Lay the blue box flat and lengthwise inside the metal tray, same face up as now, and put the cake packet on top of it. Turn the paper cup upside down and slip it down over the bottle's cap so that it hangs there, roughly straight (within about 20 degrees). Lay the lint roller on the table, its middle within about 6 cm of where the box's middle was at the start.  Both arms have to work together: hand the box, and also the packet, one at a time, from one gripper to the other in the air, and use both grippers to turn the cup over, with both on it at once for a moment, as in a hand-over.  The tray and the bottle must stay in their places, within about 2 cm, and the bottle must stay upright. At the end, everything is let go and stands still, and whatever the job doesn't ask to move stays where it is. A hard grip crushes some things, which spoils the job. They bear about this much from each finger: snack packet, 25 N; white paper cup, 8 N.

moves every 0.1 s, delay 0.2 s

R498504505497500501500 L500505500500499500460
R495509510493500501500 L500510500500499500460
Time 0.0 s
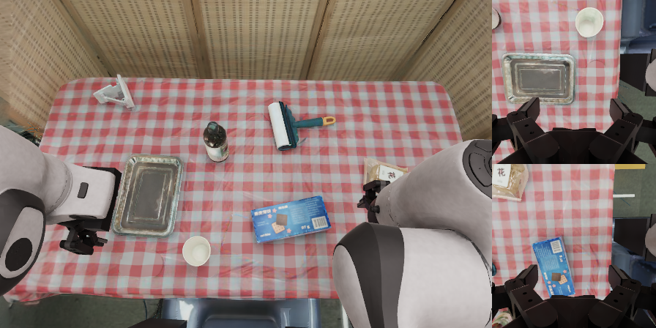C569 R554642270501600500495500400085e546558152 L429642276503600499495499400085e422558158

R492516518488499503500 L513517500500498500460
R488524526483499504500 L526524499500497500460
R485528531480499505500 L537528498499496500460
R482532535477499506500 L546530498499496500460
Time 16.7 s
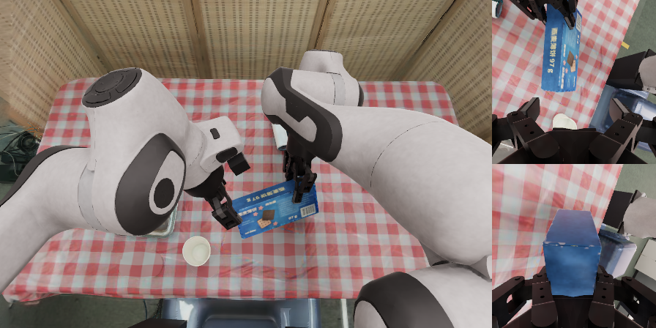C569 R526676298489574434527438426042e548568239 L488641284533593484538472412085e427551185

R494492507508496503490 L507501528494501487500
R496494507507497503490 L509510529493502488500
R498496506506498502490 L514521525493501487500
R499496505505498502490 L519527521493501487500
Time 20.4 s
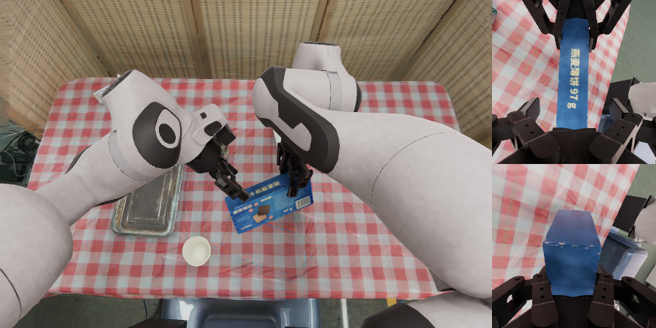C569 R522673300490581442532448421042e546564234 L495660297558577473532448421085e431552214

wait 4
L498504500500500499500
L497507500501500498500
L502514498501500497500
L508521496501501497500
L512525496
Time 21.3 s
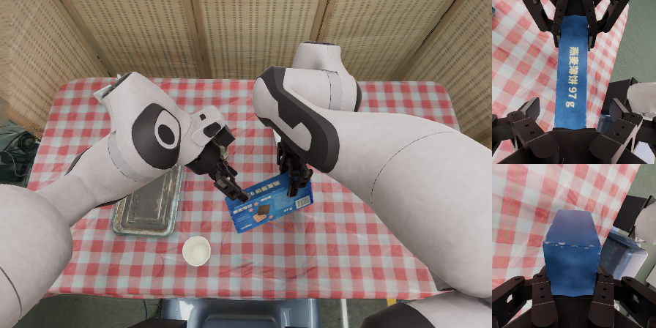C569 R522673301490581442532448421042e546564234 L494661297559576472532447422085e431553214

L515527498
L517526500
L515520502
L513518503
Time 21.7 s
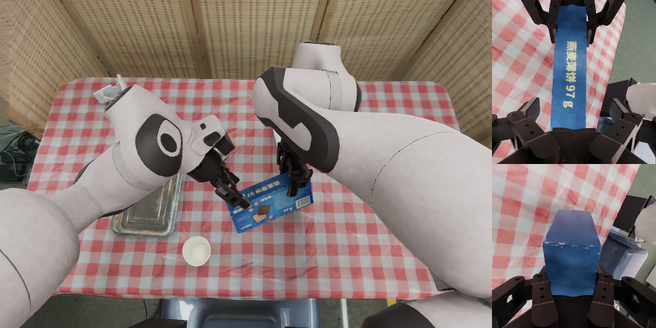C569 R522673301490581442532448421042e546564234 L496665294561574472531445422085e431553215

L512516504
L511516504
L512517503
L511516503
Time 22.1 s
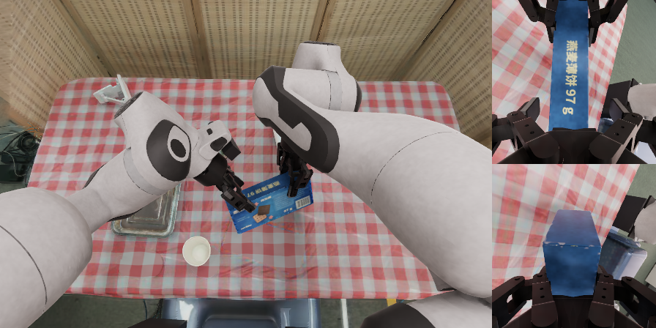C569 R522673300490581442532448421042e546564234 L498668293560574472531445422085e432553216

L511516503
L511516503
L509514504
L508512505
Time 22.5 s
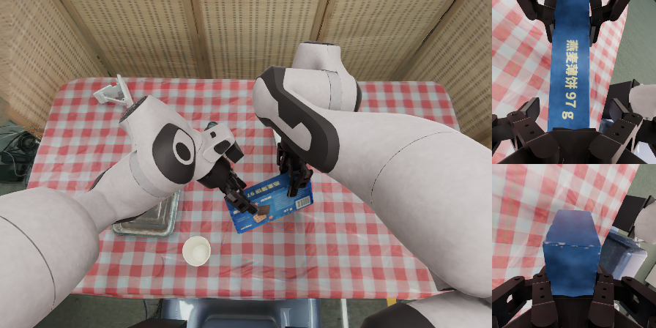C569 R522673300490581442533448421042e546564234 L500670292560574472531445422085e432554217

L507510505
L507509506
L507509506503500500460
L507509506503500500460
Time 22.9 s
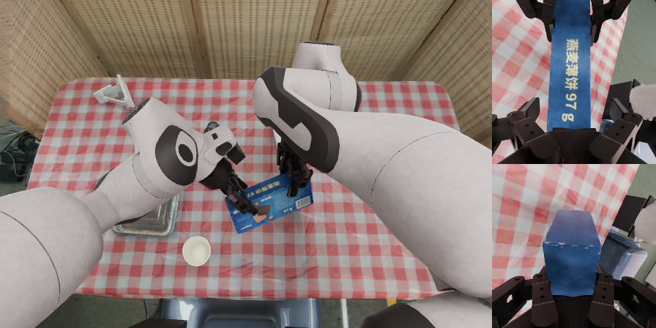C569 R522673300490581442533448421042e546564234 L500671292560574471531445422085e433554218

L506509504502501501460
L504507502501501501460
L502503502500501500460
L501500503500500500460
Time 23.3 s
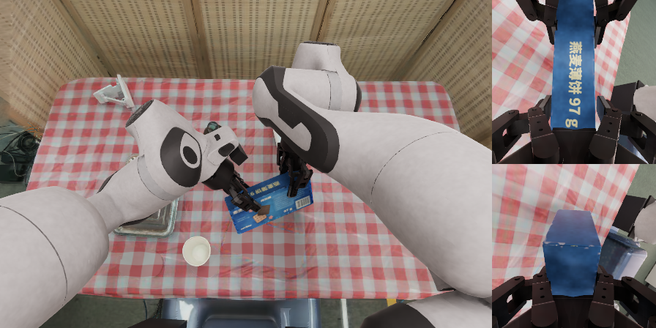C569 R522673300490581442533448421042e546564234 L502673293560575473531447421048e433554219

L500500503500500500460
L500500503500500500460
L500500503
L500500503
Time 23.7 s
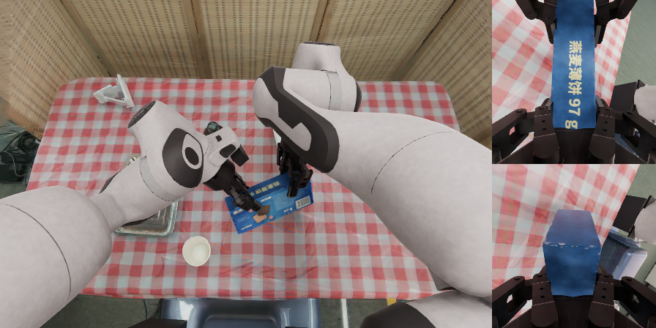C569 R522673300490581442532448421042e546564234 L502673292560575473531447421042e433554219

L500500503
L500500502
hold
R499499498
R499499498
R499499498
R499499498
R499499498
R499499498
R499499498
R499499498499500500540
R499499498499500500540
R499499498499500500540
R499500501500500500534
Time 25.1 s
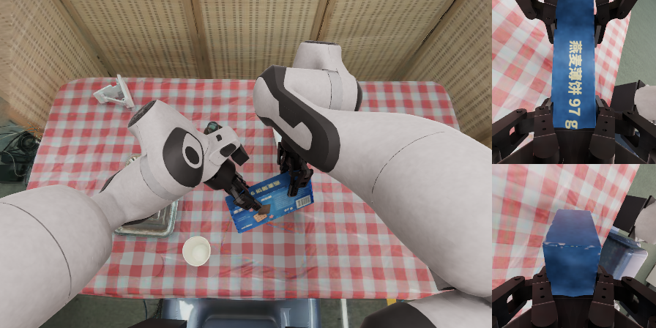C569 R523673301489581442532448421042e546564234 L502673293560575473530447421042e433554219

R502501504501501500521
R504502505502501500508 L498498498
R504502505 L498497498
R504502504 L498497498
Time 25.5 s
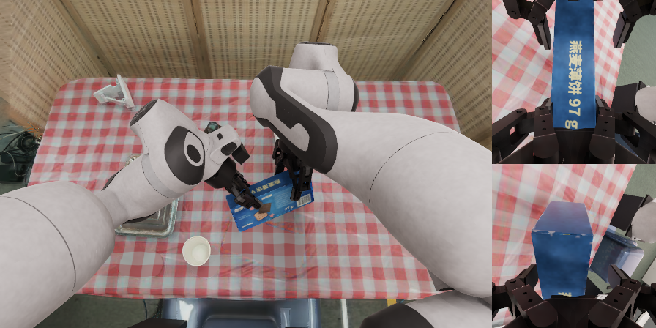C569 R521672299490580441534447422084e546564234 L503674294560575473531447421042e434555221

R503502504 L498497498
R502502503 L498497498
L498497498
L498497498
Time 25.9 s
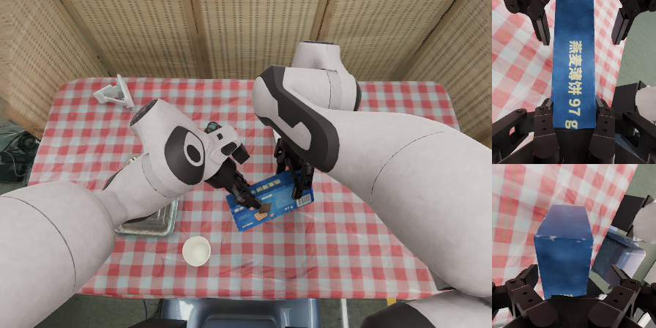C569 R522672300490580441533447422084e546564234 L503674294560575473531447421042e434555221

L498497498
R500495503 L498498497
R501490506 L498498497
R502478515 L498499497
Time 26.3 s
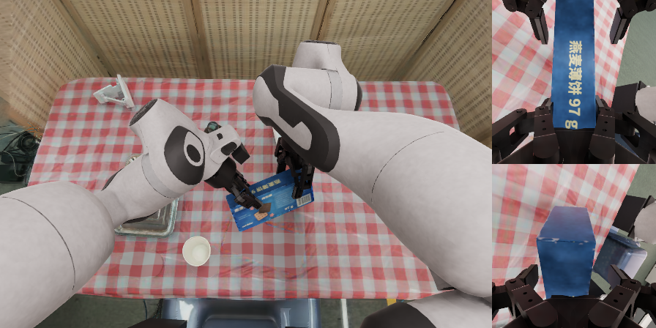C569 R522672301490581442532448421084e546564234 L503674294560575473531447421042e434555220

R504467521 L498500497
R504471518 L498501497
R513473522499501496500 L498501497
R520476525500502493500 L498501498
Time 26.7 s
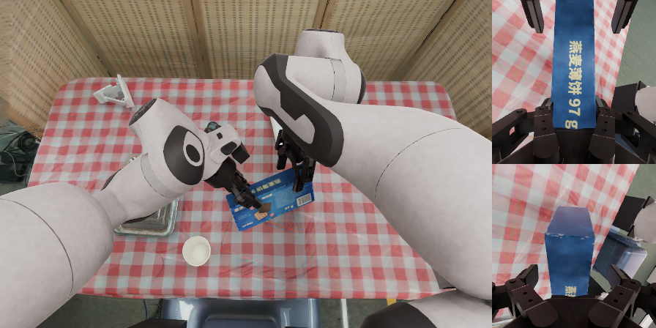C569 R523667305489582444533449420084e546564234 L503673294560575473530447421042e434555220

R520484521500502492500
R531495519501502488500 L493499500500498500490
R539506516502503485500 L487499501500496500490
R544512514503503483500 L482499501500494500490
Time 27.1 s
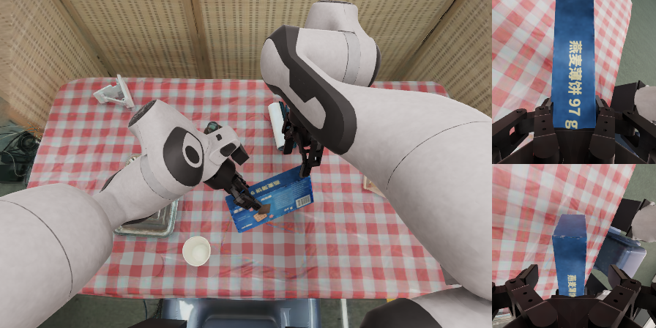C569 R525659310490583446530451418084e547564234 L502673293560575473531447421042e434554220

R546516514505504482500 L471499501499490499490
R547518513506504482500 L463498501499486498490
R546519511507504482500 L458498502499484498490
R546521508507504482500 L456496502498482497490
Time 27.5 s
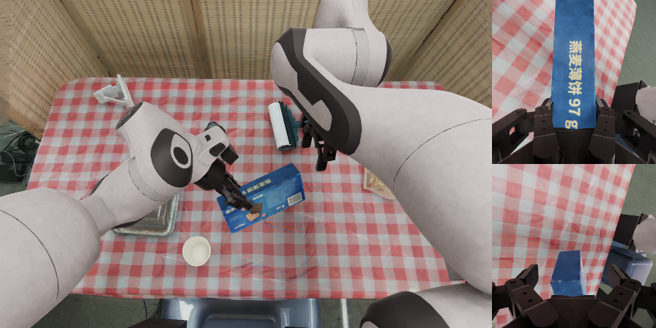C569 R538661315500587451519452415084e547565235 L495674293561576476536446424042e432554217

R545521506508504483500 L456496502499481496490
R545521504508504483500 L457495502499481496490
R533514501506503487500 L472496502499486496490
R532513499506503487500 L472496502499486496490
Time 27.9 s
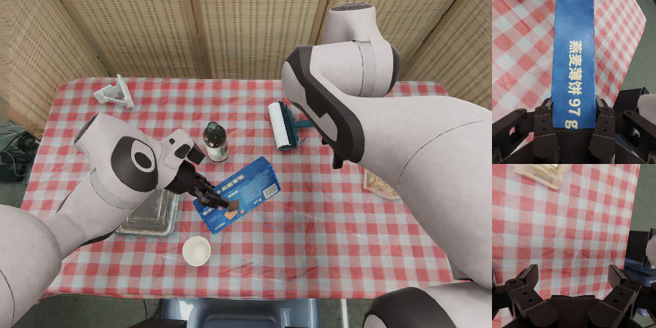C569 R551666319511590458507457410084e548565235 L480673294565574484547444432042e428552212

R535514500508503486500 L470496504499485495490
R540516501509504484500 L464497505498483495490
R531511497507503488500 L472497504499487495490
R531512496507503488500 L470496504499487495490
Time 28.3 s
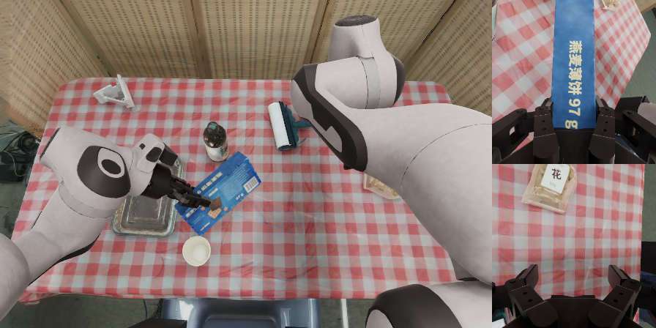C569 R561672321519591463498463407084e549565235 L469673294568573492555442440042e426551207

R533513497509503487500 L469496505499486494490
R538516498511503485500 L463496506499484494490
R528512495508502489500 L472497505499487495490
R528514494508503489500 L470498505499486495490
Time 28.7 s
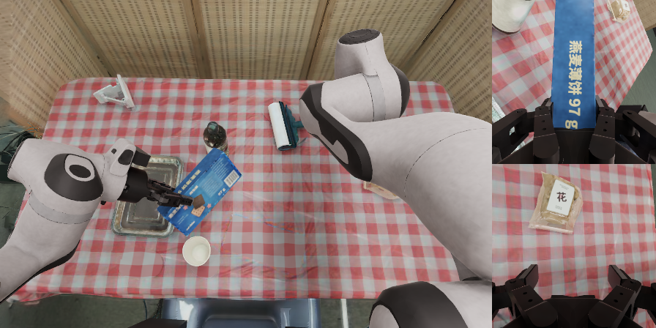C569 R569676323526591469492470405084e550565235 L460673294570571498560439448042e424551205

R530516495509503488500 L468498506499485494490
R534520496511504486500 L462499507498484493490
R525515495508502489500 L471499507499487494490
R522516494507502491500 L469501508499487494490
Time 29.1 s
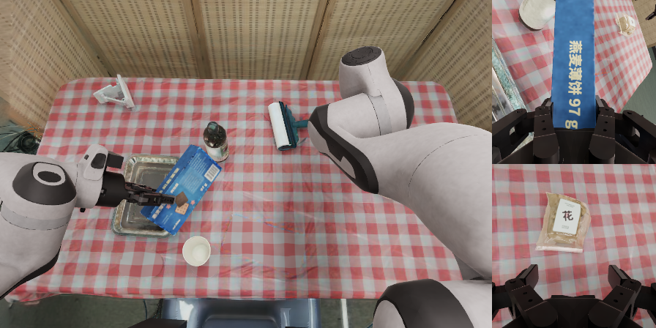C569 R580683323535591477484482403084e551565235 L447673295573568506564435459042e422550204

R520518496508502491500 L467503509498486493490
R522521498509502490500 L461506509498484493490
R516517497506501492500 L470507509498487494490
R511515497504500493500 L469515510498487493490
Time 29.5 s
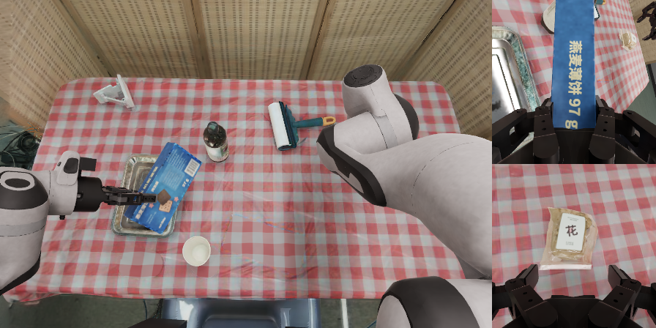C569 R587688323542589483479491403084e552565235 L437672295575565514566431469042e420551203

R507513499503500494500 L469522512497487493490
R506512501503500494500 L467527512497486492490
R505510501503499495500 L472525513498489494490
R504509501502499496500 L481528514499491495490
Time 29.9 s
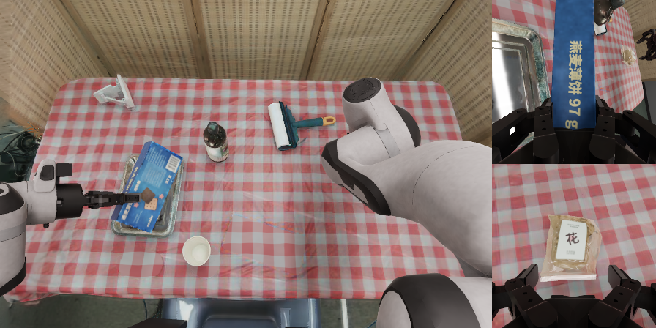C569 R591691322545588487477497403084e552565235 L427674295576561522565426480042e417551205

R503507501501499496500 L490528515500492495490
R503505501500499496500 L496528515500493495490
R503505501500499496500 L497527513501494496490
R503505501500499497500 L496525512501495497490
